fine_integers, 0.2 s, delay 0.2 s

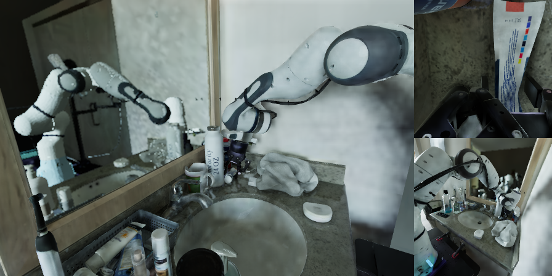R 662 -289 17, 21 14 -97, -97 -12 -22, 50. Camera 288 454 414, 54 -80 -26, -84 -55 -4
66159,-28935,1725,-21805,19021,-913,5023

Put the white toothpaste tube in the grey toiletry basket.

65390,-28558,1038,-21882,18988,-664,3881
